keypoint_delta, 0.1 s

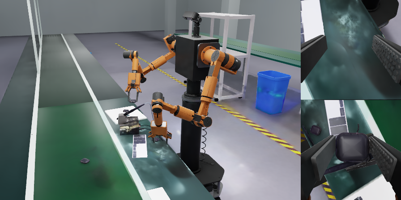R -123 656 1794, -6 91 -40, -99 -1 14, 49. L 59 770 1409, 8 84 54, 99 0 -14, 65. Camera 912, 0 34 94, 100 0 0

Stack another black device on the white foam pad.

R470500560487500501508501502 L497499501506499499497500500
